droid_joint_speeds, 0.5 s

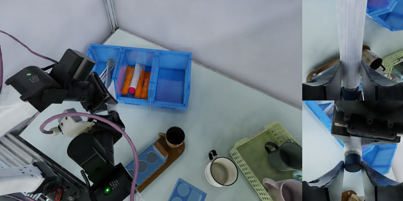R joints 71 112 91 -3 24 -33, 267 192 231, 67 65 -36, 68 -35 64, 26. L joints -9 77 73 -57 -2 -69, 310 233 214, 49 -5 -87, 75 -48 46, 27. Camera 149 -28 770, 38 24 -89, 52 -86 -2

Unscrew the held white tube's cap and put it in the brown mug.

[-0.20, -0.14, 0.16, -0.81, -0.13, 0.66, 1.00, -0.01, 0.00, 0.00, 0.00, 0.00, 0.00, 1.00]
